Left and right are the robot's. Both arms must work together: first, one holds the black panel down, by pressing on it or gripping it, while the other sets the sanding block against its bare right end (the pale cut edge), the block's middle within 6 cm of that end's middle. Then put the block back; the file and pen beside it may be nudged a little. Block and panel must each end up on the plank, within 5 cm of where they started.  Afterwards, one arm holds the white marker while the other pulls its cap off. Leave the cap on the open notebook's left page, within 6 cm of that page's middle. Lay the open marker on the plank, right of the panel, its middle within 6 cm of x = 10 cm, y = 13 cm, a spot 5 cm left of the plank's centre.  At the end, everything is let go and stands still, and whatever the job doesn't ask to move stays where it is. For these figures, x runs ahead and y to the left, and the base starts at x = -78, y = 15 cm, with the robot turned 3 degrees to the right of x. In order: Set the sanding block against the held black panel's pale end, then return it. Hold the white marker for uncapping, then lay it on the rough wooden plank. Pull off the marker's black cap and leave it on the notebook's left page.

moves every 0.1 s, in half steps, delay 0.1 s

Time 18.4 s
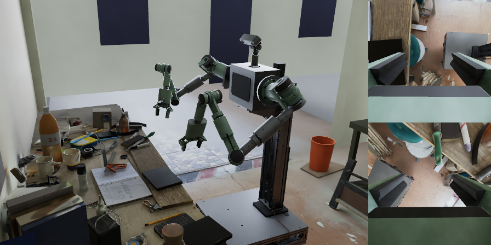C520 R460685774486597481419500559077e482668829 L506683643483592534590500543077e558664584 E500545

B519506504
B519505504
B519505504
B519505504
B519506504
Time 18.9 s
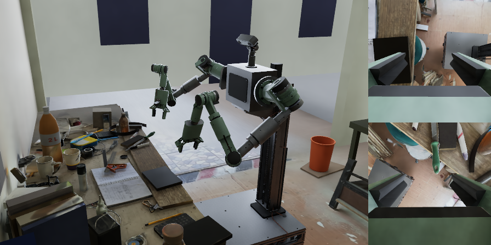C520 R455685769486597481419500558077e476668824 L502683639483592534590500543077e554664580 E500545

B519506503
B519506503
B519506504
B519506504
B519506504
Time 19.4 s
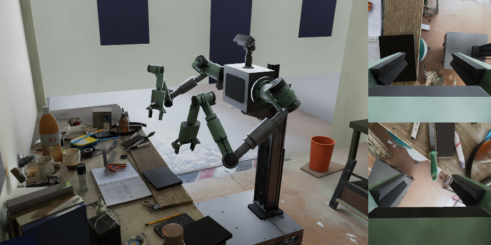C520 R449685764487597480418500558077e470668819 L498683634483592534590500544077e550664576 E500545

B519506504
B519505504
B519505504
B519505504
B519506504
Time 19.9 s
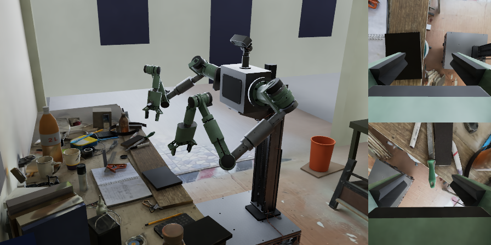C520 R444685759487597480418500557077e464668815 L493683630483592534589500545077e546664572 E500545

B519506504
B519506504
B519506504
B519506504
B519506504
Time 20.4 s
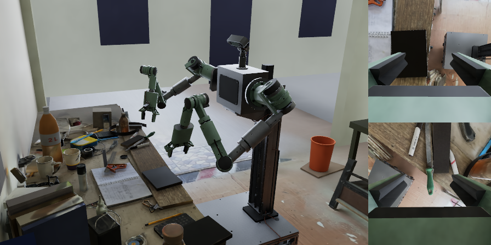C520 R438685754487597480417500556077e458668810 L489683625482592534589500546077e543664568 E500545

B519505504
B519505504
B519505504
B519506504
B519506504
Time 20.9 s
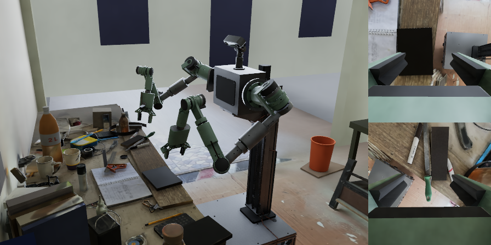C520 R433685749487597480417500555077e452668805 L485683621482592534589500546077e539664564 E500545

B519506504
B519506504
B519505503
B519505503
B519505504
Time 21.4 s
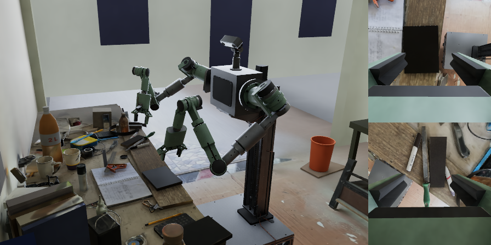C520 R428685744487597480416500555077e446668800 L480683616482592533588500547077e535664560 E500545

B519506504
B519506504
B519506504
B519506504
B520506504
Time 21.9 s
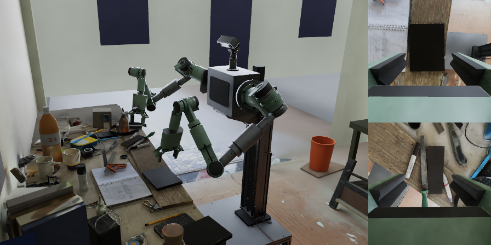C520 R422685739487597480416500554077e441668795 L476683611481592533588500548077e531664556 E500545

B515504503
B510503502
B505502501
hold
hold
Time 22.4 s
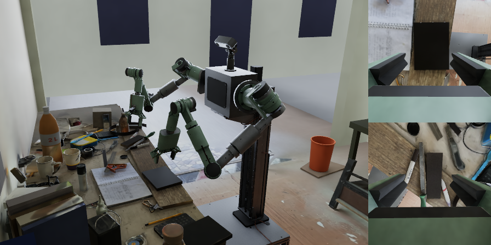C520 R419685736487597480416500554077e437668793 L473683608481592533588500548077e529665553 E500545

hold
R485526489 L494526517500500500487
R469554477 L489552532502500501487
R463570471 L490568544504500500477
R459574470e522514519 L490572546504498500488
R463570471e516512512 L489568541504498502483
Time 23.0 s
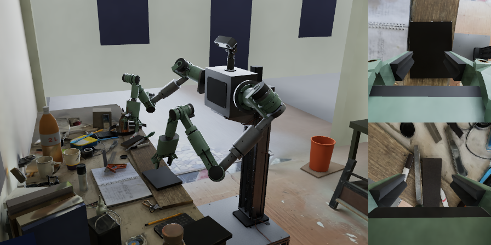C520 R412696731487597479415500553077e440671795 L471694615481592534587500549054e533670556 E500545

R464566472 L489564541504500502489
R481536484 L496534522502500501493
R495510496 L501510507
hold
hold
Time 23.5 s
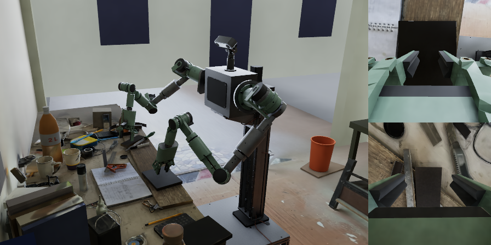C520 R406707726487597480416500554077e443673797 L470704622480591536587500549038e538675560 E500545

hold
R501508503 L497508505
R502516501 L493516510
R502518501 L493520510
R502520501 L496520509
R502520501 L497514505
R502520501 L499510502
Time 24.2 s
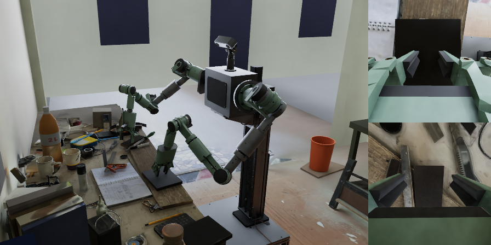C520 R406711727487597480415500553077e445675798 L468708623479591536587500549038e539676561 E500545

R502512501501500498460 L500504500
R502504501501500498460
R500500500498500499460
R500498500498500499460
R500500500500500500460
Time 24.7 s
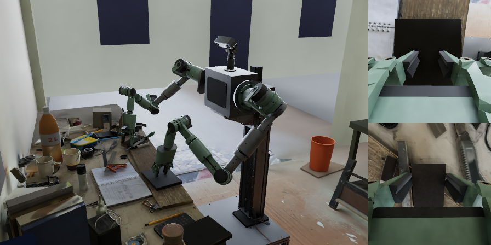C520 R407713727488597480415501553059e447675799 L468709624479591537587500549038e540677561 E500545

R500500500500500500460
hold
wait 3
R500468500
R500436500
R507426475
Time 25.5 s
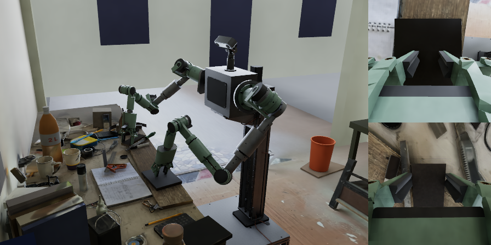C520 R408709727489597480415501553059e445675796 L468709624479591536587500549038e540677561 E500545

R515432454500502500490
R526462426
R534492412499502502490
R540502404
R540502404
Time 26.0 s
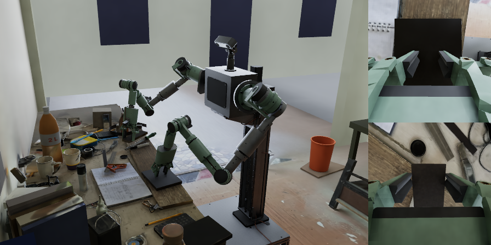C520 R413699711488597480417501555059e439672778 L468709624479591536587500549038e540677561 E500545

R540504404500502500490
R539502403
R539502403500502500490
R540502404
R540502404500502500490
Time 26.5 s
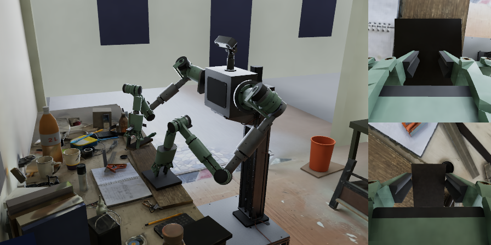C520 R424701686487597481418501557059e442673756 L468709624479591536587500549038e540677561 E500545

R539502408
R539502408500502500490
R540502406e540490419
R534502419e539492432
R530502432498502499490
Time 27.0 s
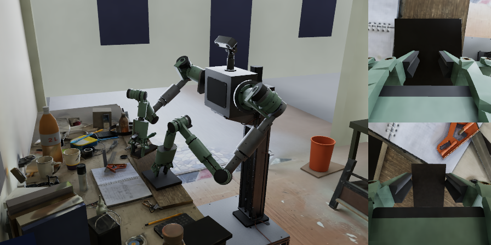C520 R434702661487597481419501559059e449670736 L468709624479591536587500549038e540677561 E500545

R517500464
R504498491
hold
hold
R494504480500514500490
R490508460502528501490
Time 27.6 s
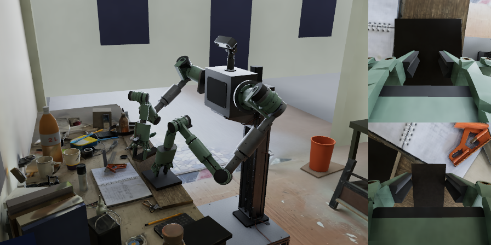C520 R436702654487597481421501562059e453669729 L468709624479591536587500549038e540677561 E500545

R486510445502536501490
R483512437499542502490
R488514446499538502490
R492518450500532500490
R499528464500516500490
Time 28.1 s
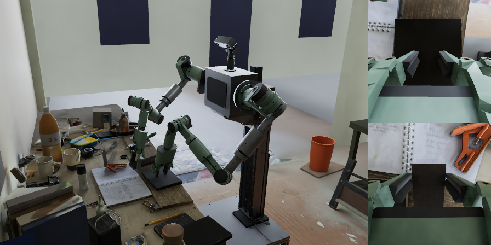C520 R432706641481597488447500585059e459664717 L468709624479591536587500549038e540677561 E500545

R507534477
R507522486
R508508488
R508502488
R506500487
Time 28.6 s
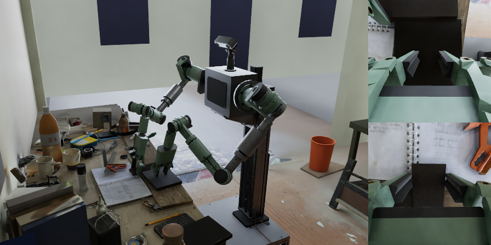C520 R433712636480597489451500587059e462663714 L468709624479591536587500549038e540677561 E500545

R503498493
R502498496
hold
R502498496
R502498496
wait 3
R491484524
R480470552
R479454569
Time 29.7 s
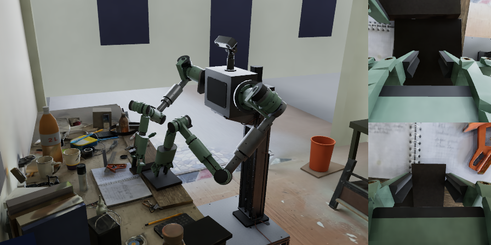C520 R433709637480597488451501587059e461663715 L468709623479591536587500550038e540677561 E500545

R482442580
R478458589500490500490
R472482597500482500490
R466494606502482501490 L501480498
R467496604500482500490 L502458496
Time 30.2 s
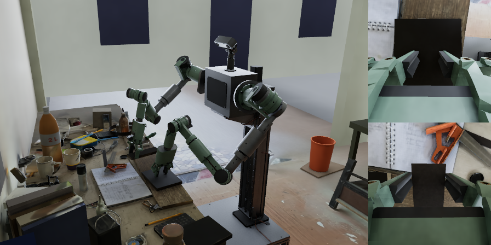C520 R427699660481597486443501582059e452668729 L468709623479591536587500549038e539676561 E500545

R467498604500482500490 L501436498
R467498604500482500490 L500426496
R467498604500482500490 L499432497
R469498605502482501490 L499444497
R469498605502482501490 L498468499
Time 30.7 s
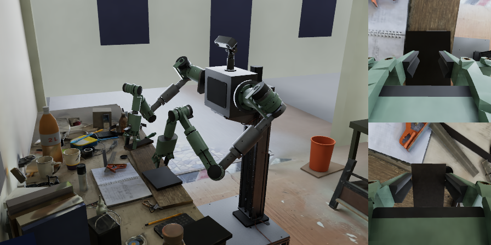C520 R419698686484597482429501570059e444673752 L469694622480591536587500550038e532671561 E500545

R467498604501482498490 L499490502
R467498604501484498490
R469496603500484500490
R469498603502482501490
R469500598502482501490
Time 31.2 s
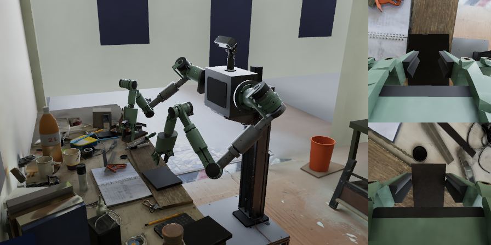C520 R411698713488597480418501557059e440673776 L469691622479591536587500549038e530669561 E500545

R478512569500488500490
R489526541
R497534521
R498536508
R498538504
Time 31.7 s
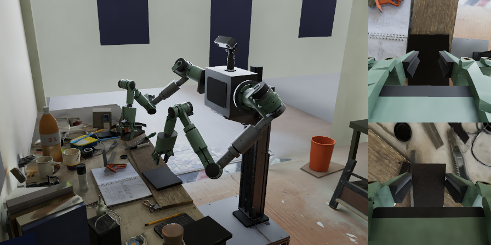C520 R407703726489597479414501551059e443674793 L469691622479591536587500549038e530669561 E500545

R501538503e526520506
R502536501e525518503
R502534501500502500490
R499524502
R500514500
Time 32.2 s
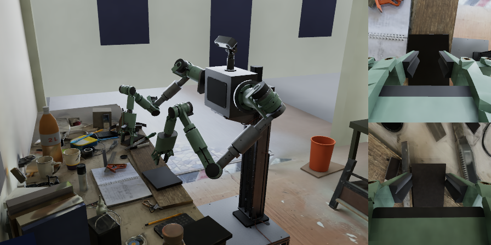C520 R407712726488597479415501552059e448677795 L469691622479591536587500549038e530669561 E500545

R500506500500500500517
R501502503500500500517
R501500503502500501516
R499500502502500501508
hold
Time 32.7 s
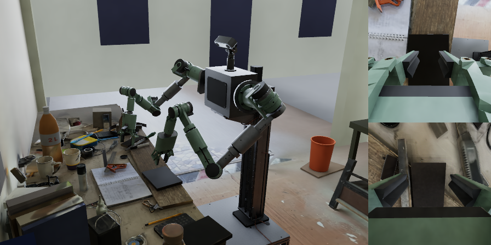C520 R407713727488597479415501552073e449678796 L469691622479591536587500549038e530669561 E500545

hold
hold
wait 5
R503466499
R505434498
R543450498504516495487
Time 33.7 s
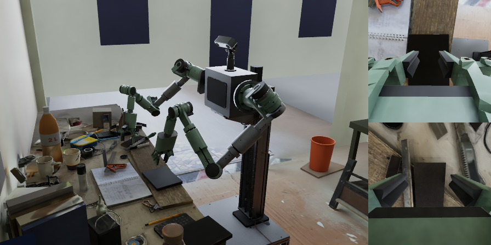C520 R408709726488597480415501552074e448677793 L469691622479591536587500549038e530669561 E500545

R580476498509532491487
R599494496511534490475
R600502498511536490486
R593502495509532491483
R580502495509526491491e516512457
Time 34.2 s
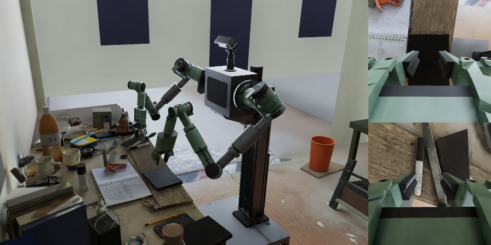C520 R429704727492599491434501576044e449680780 L469691622479591536587500549038e530669561 E500545

R544502496504514495494e504502482
R512500499
hold
hold
hold
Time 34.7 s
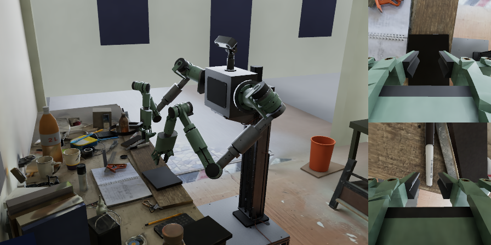C520 R437704726494600495441501581035e451682775 L469691622479591536587500549038e530669561 E500545

R499516502
R499532502
R501534503
R501528503e502500534
R502522501e495496531
R499516502
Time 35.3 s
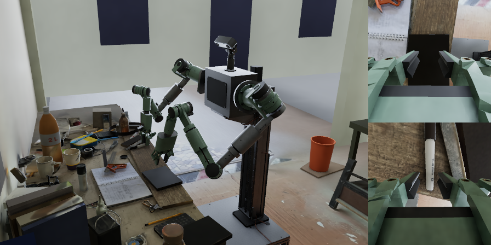C520 R437711726494600494442501581035e454683780 L469691622479591536587500549038e530669561 E500545

R500508500500498500464
R500502500500498500464
R500500500500500500475
R500500500500500500485
R500500500500500500485
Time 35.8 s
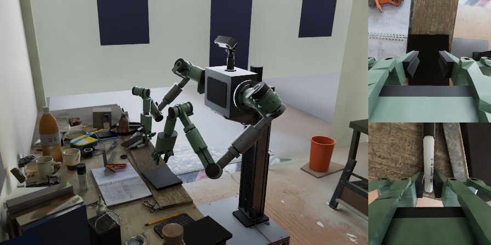C520 R437713726494600494441501581015e453683782 L469691622479591536587500549038e529669562 E500545

R500500500500500500485
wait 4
R510474487500490500490 L490498522500506500500
R518450475500478500490 L480496542500512500500
R517450455500462500490 L472492564498516499500
R517462444500452500490 L466492577496520498500
R515474439500448500490e449462463 L464492582498520499500
R512480437500446500490e450460470 L464492582498520499500e451450534
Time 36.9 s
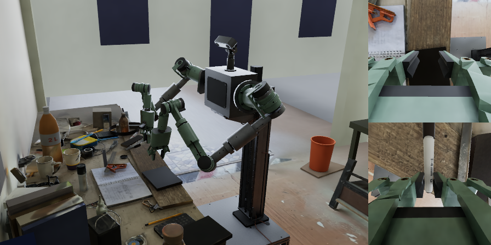C520 R441704716496600493419501559015e446678771 L463690636485592537593500537038e521663570 E500545

R509482438499444502490 L464492581498520499500e449444534
R512484437497446501490 L464490576497520501500
R513484435498446499490 L464490581497520501500
R513484435500446500490 L464492582498520499500
R512486446500454500490e474464461 L470492568498516499500e462434535
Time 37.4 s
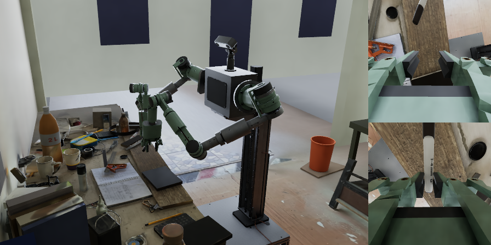C520 R444700700500600492401501510015e437670761 L453689657493593537598500519038e509650581 E500545

R509488453500462500490e478468467 L476492557498512499500e465436523
R503492475500480500490 L485496526497508501500
R501496494 L498496510
hold
hold
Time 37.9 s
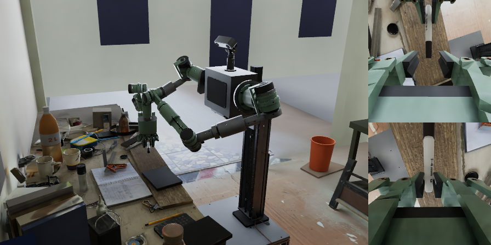C520 R446698692502600491401501488015e433665755 L449688667496593537599500512038e503641587 E500545

hold
L498518508
L497536516
L498540519
L498536519e498494495
L499528513e495486487
L497520505
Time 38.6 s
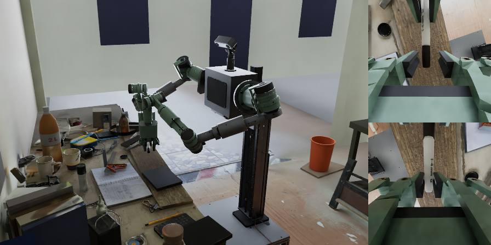C520 R446698692502600491401501488015e433665755 L449696672496593537599500511038e504642589 E500545

L498510504500498500461
L501502503501498498461
L500500500500500500473
L501500498500500500484
L500500500500500500484
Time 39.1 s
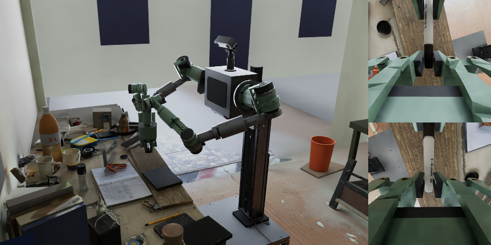C520 R446698692502600492401501488015e433665755 L448698671496593537599500512016e504641588 E500545

L500500500500500500484
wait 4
L501500494
L502500486
L501500483
L501500483e495484469
L503500470e496484456
L504500453
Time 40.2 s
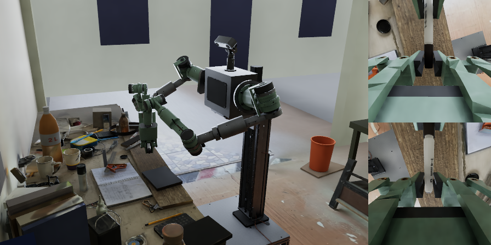C520 R446698691503600491401501488015e433665754 L449698669496593537599500512016e504641584 E500545

L505498452
L507500448
L503500470
L500500491
hold
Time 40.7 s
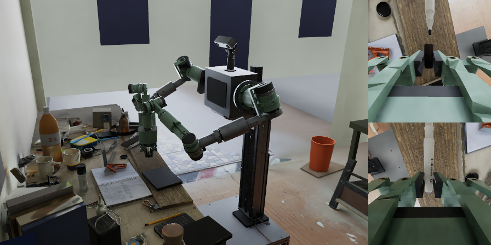C520 R446698691502600491401501488015e433665755 L450698657496593536599500512016e505641574 E500545

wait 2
L489502473500492500490
L478504443500484500490
L467506419500478500490
L464508406500474500490
R500516500 L461508400500472500490
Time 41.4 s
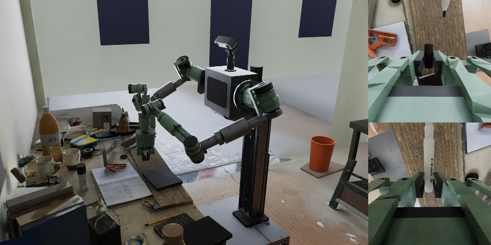C520 R446698691502600491401501488015e433665755 L445699646492593536597499524016e507642567 E500545

R500530500 L461508400500472500490
R499536502 L463508401500472500490
R499536502 L463508401500472500490
R502536501 L461508400500470500490
R500536500 L461508400500470500490
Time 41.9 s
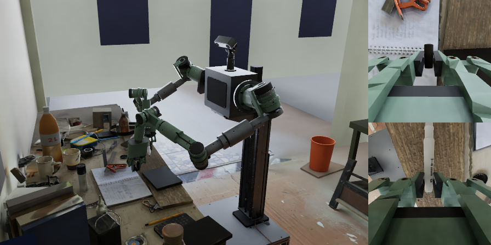C520 R446706692502600491401501488015e435668759 L435701620483593533588499548016e513643554 E500545

R500530500 L462508403500472500490
R500524500 L465510409500474500490
R500518500 L476524438499484502490
R500512500 L487536467499492502490
R500506500 L496540485e508524511
